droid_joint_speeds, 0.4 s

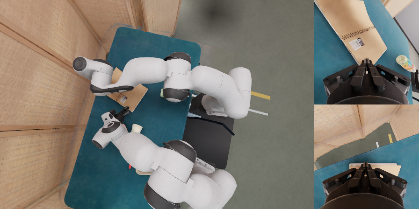R joints 9 61 -2 -58 -3 125 -20, 803 -155 84, 12 -6 -99, -27 -96 2, 1. L joints -26 39 15 -108 -74 122 43, 568 -17 51, -9 -71 -70, -70 -46 55, 1. Camera 338 14 1021, 4 -13 -99, -95 -31 0

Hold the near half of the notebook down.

[0.00, 0.05, 0.00, 0.02, 0.00, 0.03, 0.00, 1.00, 0.04, -0.01, -0.05, 0.00, 0.02, 0.02, 0.00, 0.99]
